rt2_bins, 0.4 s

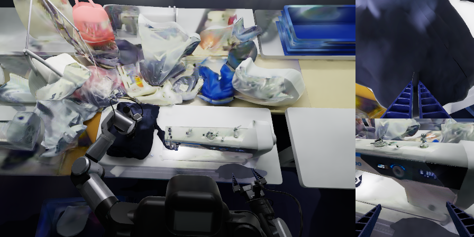R 240 -311 221, 92 27 -29, 28 -96 0, 103. L 465 335 146, 16 8 -98, -66 -73 -16, 10. Camera 61 6 1283, 41 3 -91, 3 -100 -2

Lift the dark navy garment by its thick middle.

0 128 128 128 128 128 128 0 136 129 129 127 128 118 255
